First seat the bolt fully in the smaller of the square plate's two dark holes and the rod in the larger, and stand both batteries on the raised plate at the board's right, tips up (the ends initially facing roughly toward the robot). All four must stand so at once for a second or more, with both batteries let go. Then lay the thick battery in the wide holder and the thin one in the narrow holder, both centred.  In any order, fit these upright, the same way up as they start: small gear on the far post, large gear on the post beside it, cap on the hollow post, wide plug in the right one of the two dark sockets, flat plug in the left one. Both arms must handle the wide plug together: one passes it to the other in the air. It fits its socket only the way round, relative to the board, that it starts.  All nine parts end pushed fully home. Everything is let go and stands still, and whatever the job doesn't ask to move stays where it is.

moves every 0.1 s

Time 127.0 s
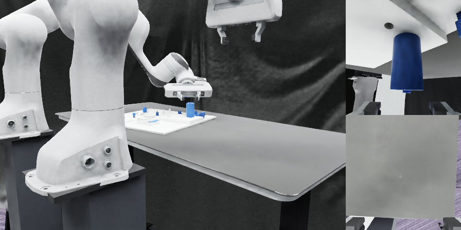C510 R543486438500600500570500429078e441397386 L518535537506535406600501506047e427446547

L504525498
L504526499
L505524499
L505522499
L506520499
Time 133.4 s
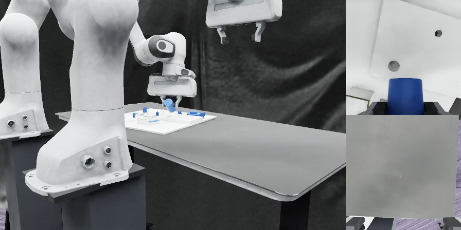C510 R543486438500600500570500429078e441397386 L497543531491596474594500466033e420413518

L469493495525509497490
L469493495524509497490
L469493495524509497490
L469493495524509497490
L470493495524508497490
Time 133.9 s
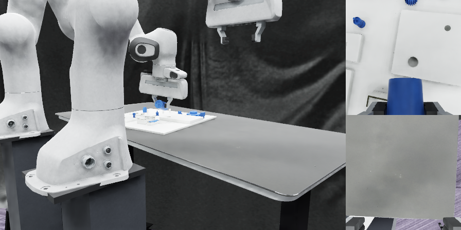C510 R543486438500600500570500429078e441397386 L488542530493599511588511454033e415406507

L468492493520509494490
L465492492517511491490
L464493491506511487490
L464494491498510486490
L471494495494506489490
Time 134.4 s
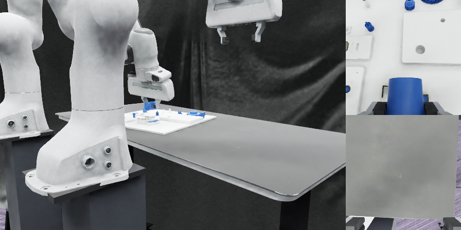C510 R543486438500600500570500429078e441397386 L479542526510596525582506443033e410403502

L479500500495503493490
L487504501498501496490
L493508501
L496510500499500499490
L498513500
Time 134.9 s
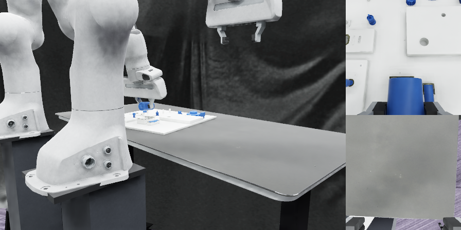C510 R543486438500600500570500429078e441397386 L475542525516596521580500440033e409402503

L498515502
L498515504
L499514505
L501512505
L503511505
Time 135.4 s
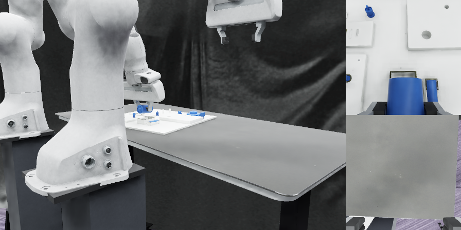C510 R543486438500600500570500429078e441397386 L473545524516597520580499440033e411403503

L504510506
L505509506
L505509507
L505508507
L505508507
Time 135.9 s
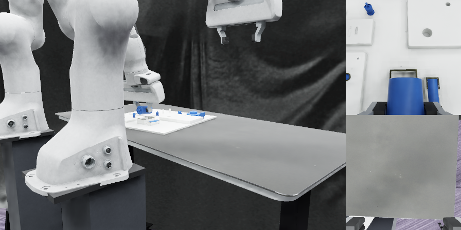C510 R543486438500600500570500429078e441397386 L473546524516597519580499440033e413404503

L505508507
L506507507
L505507506
L504505504
L502503501
